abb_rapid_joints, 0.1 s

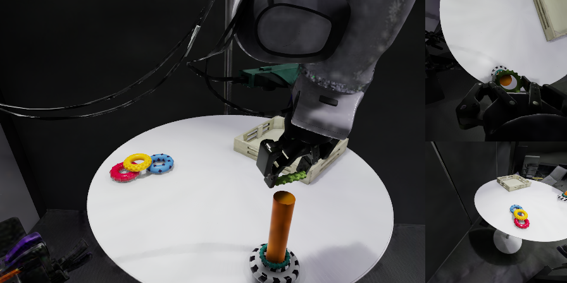R joints -12 23 -23 -104 29 117 62, 557 -281 234, 10 27 -96, 94 -34 0, 66. Camera 187 -481 528, 61 63 -48, 72 -69 -1
MoveAbsJ [-12.4,23.0,-22.6,-103.8,28.5,117.0,62.1], vmax, fine, tool0;
g_MoveTo 65.8;

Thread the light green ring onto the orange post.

MoveAbsJ [-12.2,22.4,-22.6,-104.6,28.5,117.3,62.3], vmax, fine, tool0;
g_MoveTo 25.2;
